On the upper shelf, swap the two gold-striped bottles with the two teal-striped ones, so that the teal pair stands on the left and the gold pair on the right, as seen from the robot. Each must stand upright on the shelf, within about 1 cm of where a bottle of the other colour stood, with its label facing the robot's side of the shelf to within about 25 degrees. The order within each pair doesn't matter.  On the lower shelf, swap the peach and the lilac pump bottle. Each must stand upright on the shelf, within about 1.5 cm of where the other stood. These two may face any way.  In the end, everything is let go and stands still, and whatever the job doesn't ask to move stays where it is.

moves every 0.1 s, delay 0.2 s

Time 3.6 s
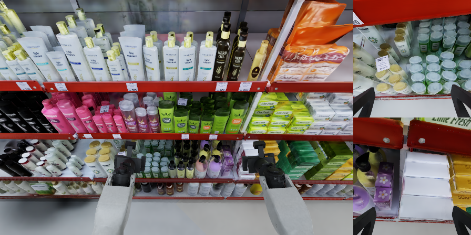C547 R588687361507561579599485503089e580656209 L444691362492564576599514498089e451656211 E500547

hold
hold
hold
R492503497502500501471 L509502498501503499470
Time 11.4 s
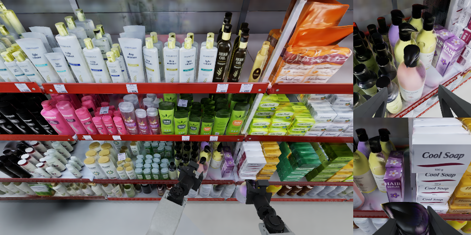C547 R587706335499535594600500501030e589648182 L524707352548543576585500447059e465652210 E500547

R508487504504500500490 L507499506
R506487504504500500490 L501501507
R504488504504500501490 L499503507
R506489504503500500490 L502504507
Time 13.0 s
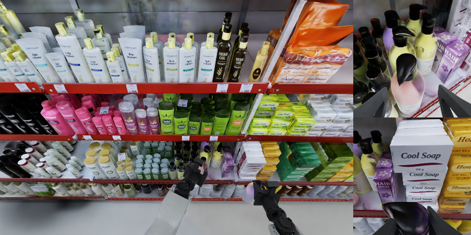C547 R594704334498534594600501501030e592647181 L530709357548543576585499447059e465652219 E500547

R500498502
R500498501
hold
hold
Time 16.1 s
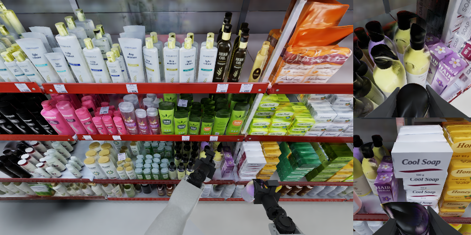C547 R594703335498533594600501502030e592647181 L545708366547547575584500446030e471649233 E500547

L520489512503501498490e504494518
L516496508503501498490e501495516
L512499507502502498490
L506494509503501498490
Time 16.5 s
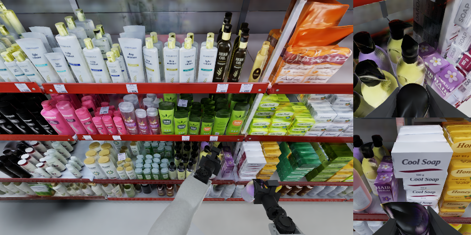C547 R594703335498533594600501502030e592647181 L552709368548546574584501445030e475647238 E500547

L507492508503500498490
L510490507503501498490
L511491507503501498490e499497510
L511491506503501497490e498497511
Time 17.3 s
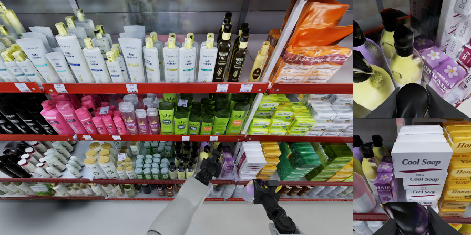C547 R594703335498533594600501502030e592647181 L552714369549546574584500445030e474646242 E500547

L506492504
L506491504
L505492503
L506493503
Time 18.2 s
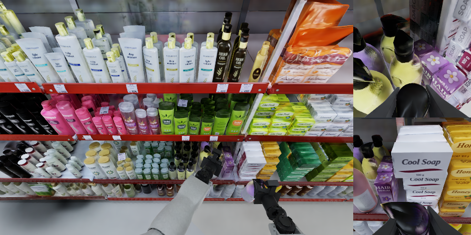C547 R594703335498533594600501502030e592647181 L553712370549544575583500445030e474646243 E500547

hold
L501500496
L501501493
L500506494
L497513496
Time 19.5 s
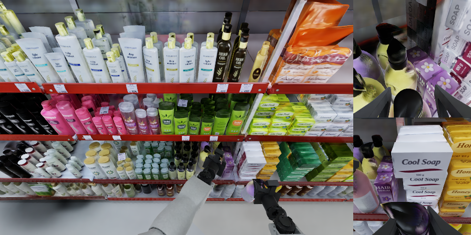C547 R594703335498533594600501502030e592647181 L555710371550541576584500445051e474645244 E500547

L498506497
L493500489
L489494482
L484489475
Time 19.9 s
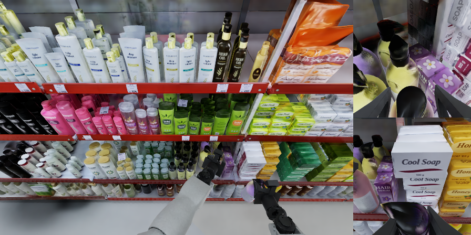C547 R594703335498533594600501502030e592647181 L554711368550542576583500445051e471647241 E500547

L481489472
L480487472
L479485474
L477481477500500500490
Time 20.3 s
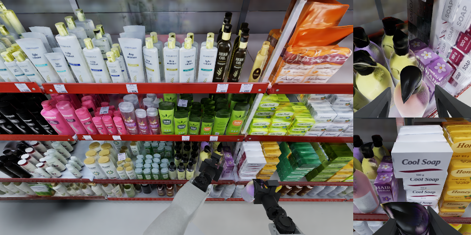C547 R594703335498533594600501502030e592647181 L548706360550543575583500445051e463649233 E500547

L474478480501500500490
L480486489501499500494
R492499502 L479486492
R483500503 L477481491
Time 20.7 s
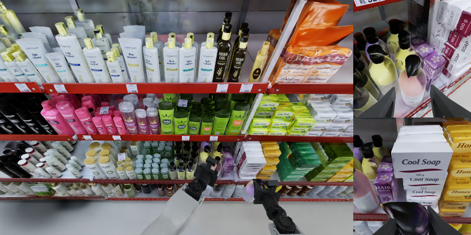C547 R594703335498533594600501502030e592647181 L540699352551542576583501444040e453651224 E500547

R483499503 L484479493
R478499504 L478482494
R473499505 L475482492
R479499504 L480482493
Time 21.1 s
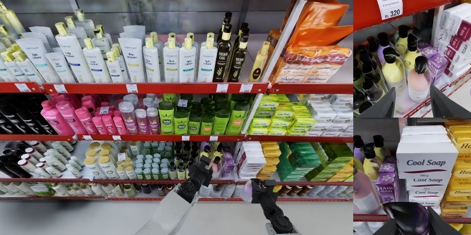C547 R589703335498533595600500502030e590648182 L533693350550542576584501445040e446651220 E500547

R478498505 L479482494
R476498506 L478478492
R481498505 L484480492
R478498505 L480481494
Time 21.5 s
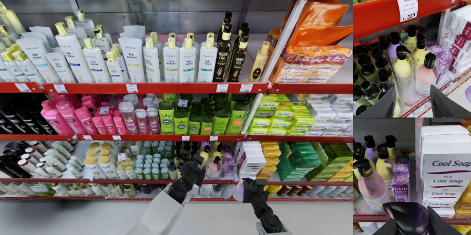C547 R581703336499533594600500502030e586648182 L525685347550542576584500445040e439650216 E500547

R475499504 L478478493
R479500504 L482478493
R479499505 L480477496
R477500505 L480474496
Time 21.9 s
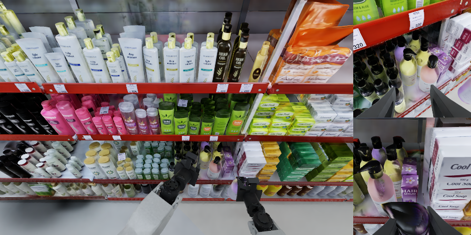C547 R573703338498532595600501502030e582649184 L517676346549542576584501445040e432648213 E500547

R479500504 L481472495
R479501504 L480470498502500499500
R479501504 L481469499503500498500
R478501504 L481467499504500497500
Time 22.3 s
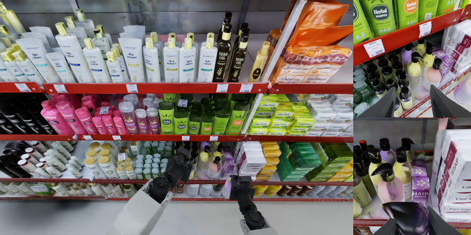C547 R566702339498532595600501501030e579650185 L510667345549541577584501446040e425646211 E500547

R484500503 L487479499503500498500e495498493
R484500503 L489478500502500499500e497499495
R482501503 L488473500502499498500
R480501504 L487464501504500498500
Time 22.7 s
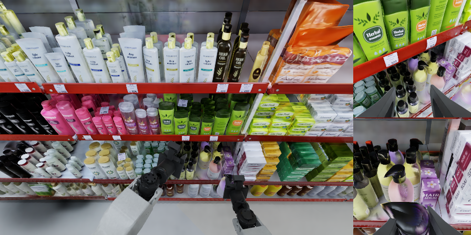C547 R559702340498532595600501502030e575650186 L502657345550537578584501446040e421645209 E500547

R484500503 L490473502503500498500
R483500503 L488475502503500499500
R480501503 L487470502503500498500
R478501504 L484465502503500498500
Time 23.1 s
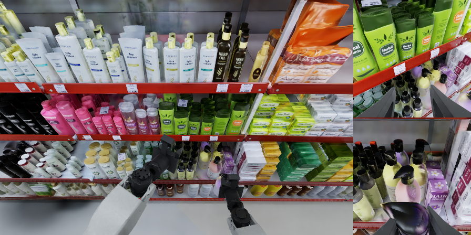C547 R554702341499532595600500501030e572651187 L498645346550532580585500447040e418644209 E500547

R481500504 L488473502503499499500
R482499504 L490475501502500499500
R481500504 L489471501502500498500
R479501504 L483463503504499498500
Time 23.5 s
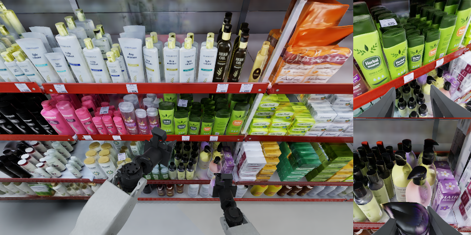C547 R548702342498532595600501502030e569651189 L493636347550529581585500447040e416643209 E500547

R484500504 L487473503503499499500
R483499506 L490475501503500499500
R482500509 L489471502503500498500
R481500512 L483464503504500498500
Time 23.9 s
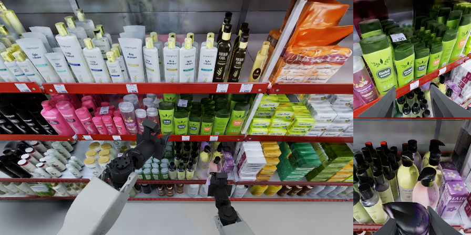C547 R543702343498532595600501501030e566651191 L488625348550525583586500448040e413642210 E500547

R483499510e499501513 L488472503503500499500
R485498512e501502515 L490473502502500499500e499499505
R488500515 L489469502502500498500e500499506
R492501518 L485462503504499498500
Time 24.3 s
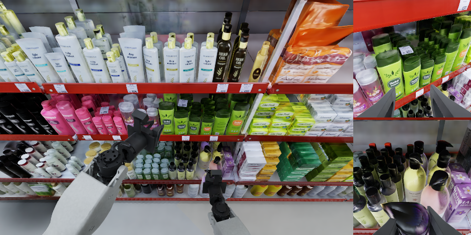C547 R536702346498533595600502502030e564652195 L482615349550522584586501449040e411640212 E500547

R495499515 L490471502504500498500
R493497516 L491474501503500498500
R493499518 L488469502503500498500
R493500520e502501523 L484463503504499498500
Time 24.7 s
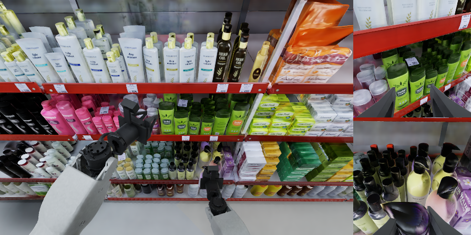C547 R536703352499533595600501501030e564652201 L477603351550517585586500449040e411640214 E500547

R494498516e505500518 L490470502504500499500
R495497517 L490473502503500499500e490493510
R497500518 L488471502502500498500e488492512
R498501520 L483463503504500499500
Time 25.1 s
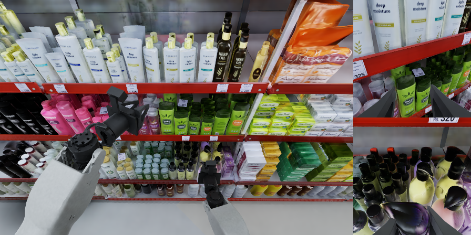C547 R535702358498533595600501501030e564652207 L472593352550513586587499450040e409639218 E500547

R496498516 L487469503504499500500
R494496516 L490472502503500499500
R493499517e502499519 L489470501503500498500
R494501518e503498522 L484463502504499498500e487489514
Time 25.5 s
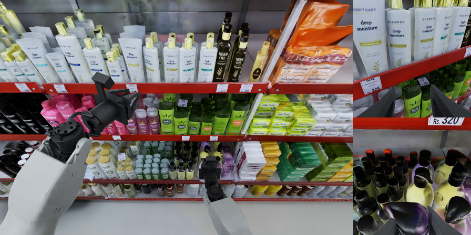C547 R536703364499533594600500501030e564652213 L467582353549509587587500451040e405636222 E500547

R497498515 L489471502503499499500e485488511
R498501510 L491475502503500500500
R498507506 L490476502
R498510503 L490476502503500499500
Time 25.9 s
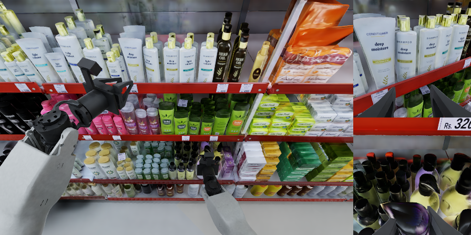C547 R535704369498532595600501502030e565652218 L462571354549505587587500451041e402633226 E500547

R497508503 L492479501503500499500e487489507
R496504504 L494484500e485488504
R495501504 L495490501
R495502503e504499507 L496490501501499499500
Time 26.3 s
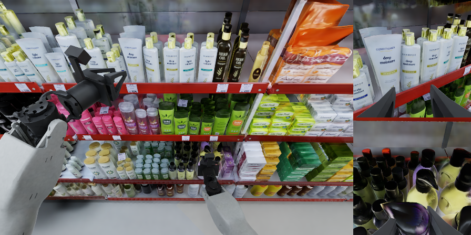C547 R536708369499533594600500501030e565652219 L459565354550503587587500450041e399631228 E500547

R496504502e505499507 L497491501
R496505502 L497490501e487489501
R499506501 L496490501502500499500e483486500
R499506501 L495490501
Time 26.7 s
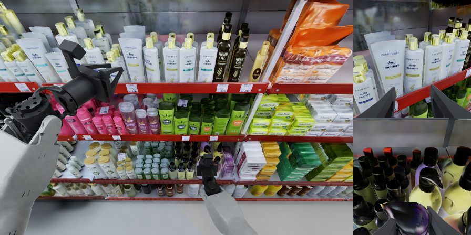C547 R534709369498533594600501502030e565652221 L458562354549502587587498451041e396628229 E500547

R498505502 L496493501
R498502503 L499495500
R497499503 L499496500e496496500
R497497502 L500497500e496497500
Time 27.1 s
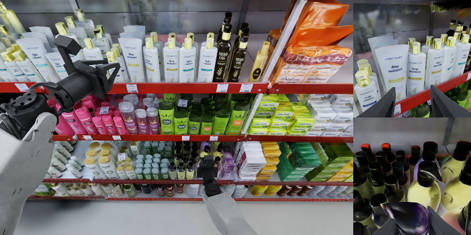C547 R535712369499533594600501501030e566651221 L456559355548501588588500452041e392625230 E500547

R497497502
R497497502
R497498502 L500498500
R497498502
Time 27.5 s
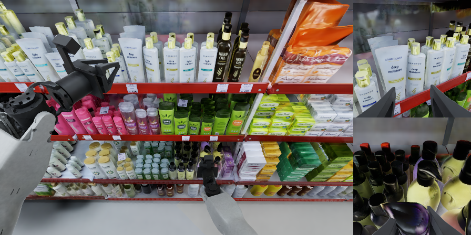C547 R535712369499533594600501501030e565651222 L456559355549501587587500451041e392625230 E500547

R497498502
R498499501
hold
hold
hold
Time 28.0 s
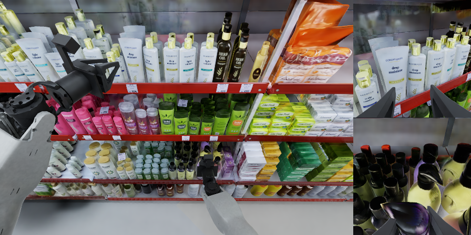C547 R535711370499533595600501501030e565651222 L456559355549501587587500451041e392625230 E500547

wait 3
R496501495
R492501492
R494506493
R496511495
R499510498
R501507499
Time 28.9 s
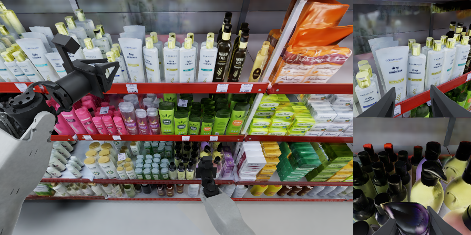C547 R533713368498532595600501501030e564651221 L456559355549501587587500451041e392625230 E500547

R501505499499501499523
R501505498499501499523
R501506497498500500518e505500501
R502510495e506500500
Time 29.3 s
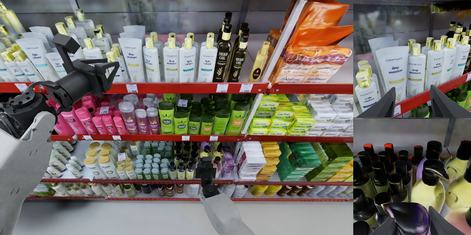C547 R533712369499530595600500501049e564651222 L456559355549501587587500451041e392625230 E500547

R503508496
R505506497
R502504498
R501499489
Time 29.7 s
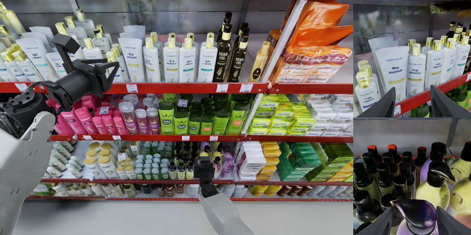C547 R532712369498531595600501502051e565651222 L456559355549501587587500451041e392625230 E500547

R501495480
R502492471
R501495465
R501491465
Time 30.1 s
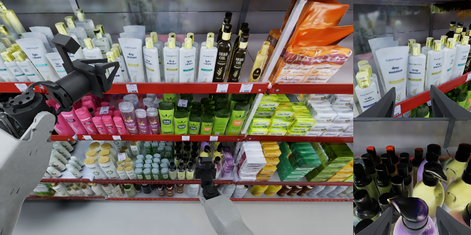C547 R533710364499531595600501501051e567652216 L456559355549501587587500451041e392625230 E500547

R500487466
R498476473501499500490
R497467479502498500490
R495455490503496501494
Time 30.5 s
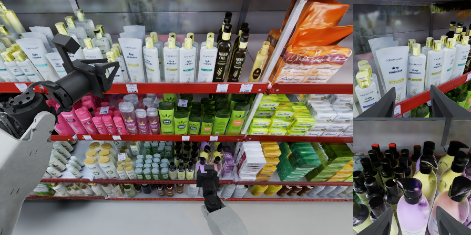C547 R533704352499531595600501501047e571652205 L456559355549501587587500451041e392625230 E500547

R495446498504495501500
R494440504505494501500
R492438505505494501500
R493439504505495501500
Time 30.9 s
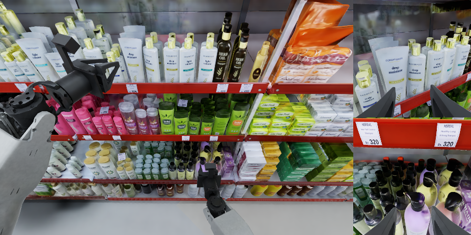C547 R531685350493527596600501507041e575652199 L456559355549501587587500451041e392625230 E500547

R493439504504495501500
R492438504504494502500
R492437505505494502500e503500507
R492437505505495501500e501500510
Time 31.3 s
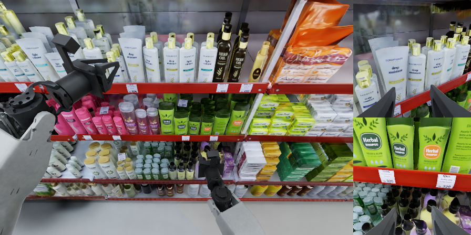C547 R528662351486522596599501514041e579652200 L456559355549501587587500451041e392625230 E500547

R493438505505495501500
R491436506505495502500
R492435506505495502500
R492436505505494501500
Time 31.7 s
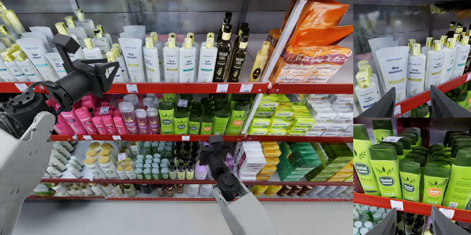C547 R526639354479516597598502521041e581652204 L456559355549501587587500451041e392625230 E500547

R491436505505494501500
R494435506505495501500e496499527
R492435505505495502500
R492435505505495502500
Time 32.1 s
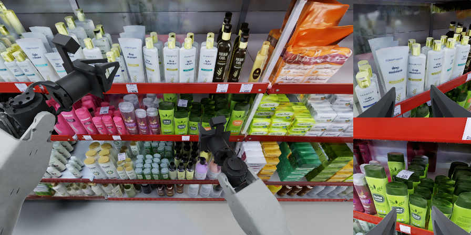C547 R523616356472511595596501528041e581651214 L456559355549501587587500451041e392625230 E500547

R490435504505494502500
R490434505506493502500
R491433506507493502500
R491436513505496501500
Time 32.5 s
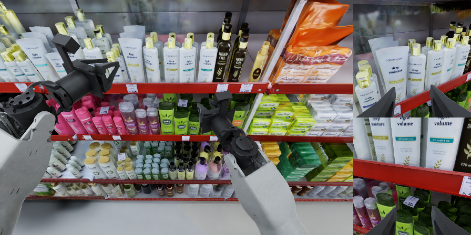C547 R520592358465505593594501535041e579650227 L456559355549501587587500451041e392625230 E500547

R490438518502498501500
R488443523
R487447526
R489467525e492481541
